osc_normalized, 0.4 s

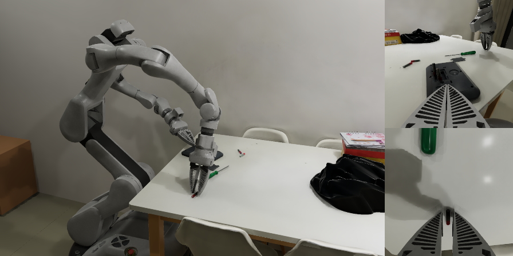R 487 -278 19, -7 -36 -93, 98 -19 0, 23. L 312 168 36, 76 -51 -40, -56 -83 -1, 0. Camera 967 -1675 838, -32 89 -34, 94 34 0

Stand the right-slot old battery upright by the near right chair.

[-0.007, -0.029, 0.022, 0.441, -0.084, -0.002, 0.59, 0.000, 0.000, 0.000, 0.000, -0.001, 0.000, 1.00]
